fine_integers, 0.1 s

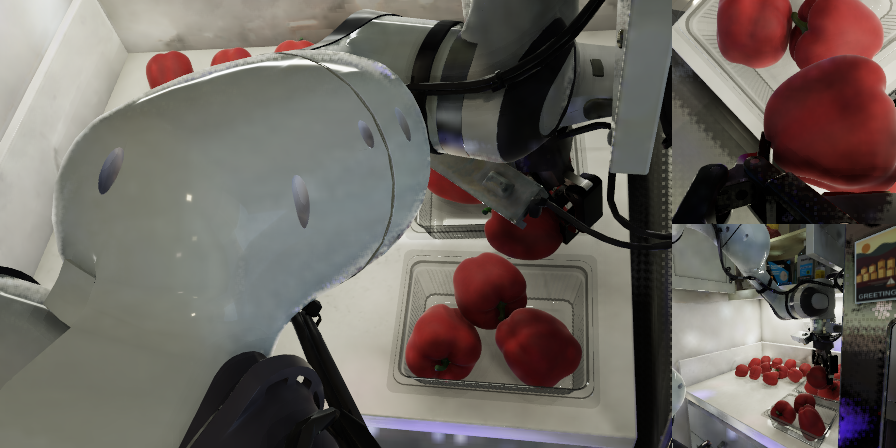R 433 -267 161, -4 -5 -100, 75 66 -6, 78. Camera -34 -200 848, 57 18 -80, 1 -98 -21
43300,-26698,16094,-12805,-28554,1015,7808

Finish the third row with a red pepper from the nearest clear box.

43417,-26513,16256,-12800,-28585,954,3779
